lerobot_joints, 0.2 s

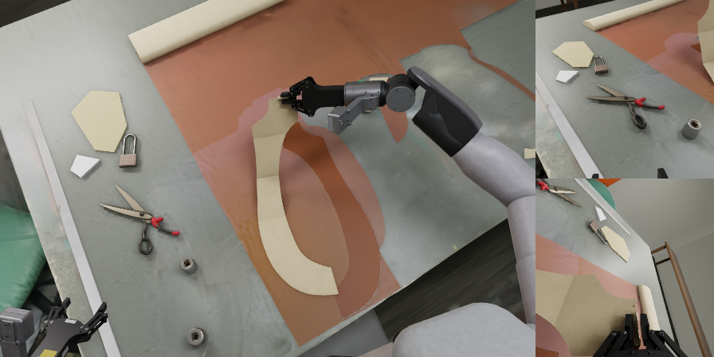R joints 73 32 -67 -60 15 -22 36, 653 -19 213, 47 84 -27, 56 -5 83, 9. L joints 43 59 -63 -91 -32 32 -72, 359 533 146, 70 -38 -60, -48 -88 0, 70. Camera 154 210 959, 39 -14 -91, -34 -94 0
{"right_j1.pos": 73.0, "right_j2.pos": 32.5, "right_j3.pos": -67.4, "right_j4.pos": -59.7, "right_j5.pos": 14.9, "right_j6.pos": -22.3, "right_j7.pos": 36.1, "right_grip.pos": 13, "left_j1.pos": 43.0, "left_j2.pos": 59.3, "left_j3.pos": -63.3, "left_j4.pos": -90.9, "left_j5.pos": -31.8, "left_j6.pos": 32.1, "left_j7.pos": -72.1, "left_grip.pos": 100}

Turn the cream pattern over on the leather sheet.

{"right_j1.pos": 72.0, "right_j2.pos": 29.3, "right_j3.pos": -68.2, "right_j4.pos": -53.2, "right_j5.pos": 13.8, "right_j6.pos": -26.1, "right_j7.pos": 35.2, "right_grip.pos": 0, "left_j1.pos": 43.0, "left_j2.pos": 59.3, "left_j3.pos": -63.3, "left_j4.pos": -90.9, "left_j5.pos": -31.8, "left_j6.pos": 32.1, "left_j7.pos": -72.1, "left_grip.pos": 100}
